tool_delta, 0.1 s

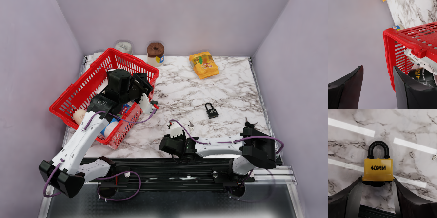R 77 939 301, -17 75 64, 95 -5 31, 49. L -71 648 478, 60 49 63, -37 87 -32, 49. Camera 973, 2 88 47, 100 -2 0

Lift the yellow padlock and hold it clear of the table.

R543503470507502501458 L500500500500500500501
